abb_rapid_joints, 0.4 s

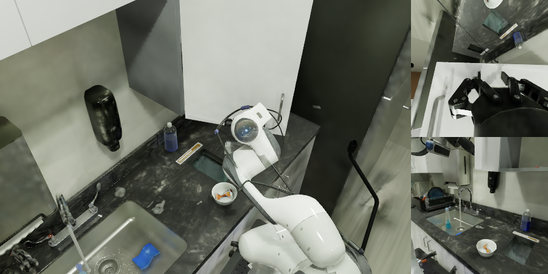R joints -35 -66 4 -150 -25 128 40, 279 -245 505, 37 -69 -62, 89 45 3, 63. Camera -178 678 1419, 41 -59 -70, -82 -57 0
MoveAbsJ [-34.6,-65.7,4.1,-149.9,-25.4,128.3,40.1], vmax, fine, tool0;
g_MoveTo 62.9;

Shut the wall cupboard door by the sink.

MoveAbsJ [-20.3,-52.6,-20.2,-143.6,-27.0,145.2,13.7], vmax, fine, tool0;
g_MoveTo 61.8;
